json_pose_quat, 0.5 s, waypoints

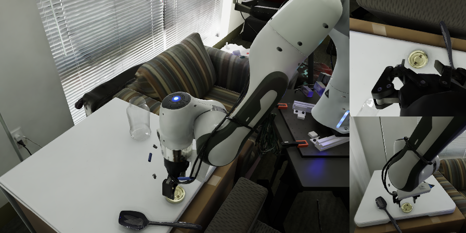R 584 258 44, -1 0 -100, 42 91 0, 83. Camera 594 775 760, 0 -77 -63, -100 0 0
{"arm": {"position": [0.584, 0.258, 0.044], "rotation": [0.006, -0.213, -0.977, 0.000], "gripper": 0.083}}

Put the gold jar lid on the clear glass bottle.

{"arm": {"position": [0.590, 0.256, 0.012], "rotation": [0.005, -0.212, -0.977, 0.001]}}
